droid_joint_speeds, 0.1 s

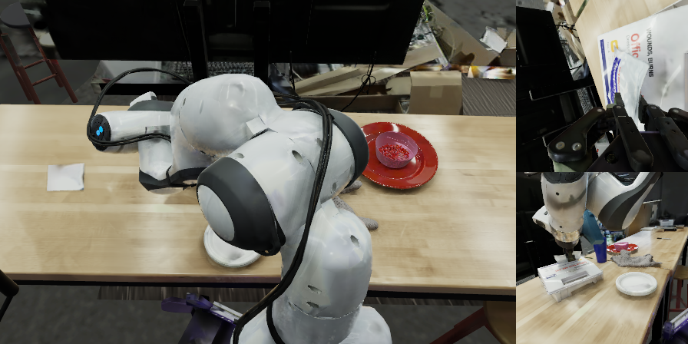R joints 30 7 32 -125 -71 125 26, 414 450 145, 76 -12 -64, -63 9 -77, 21. Camera -212 1 908, 58 25 -78, 41 -91 0

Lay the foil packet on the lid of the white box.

[0.02, 0.12, 0.00, -0.03, -0.14, -0.01, 0.17, 0.53]
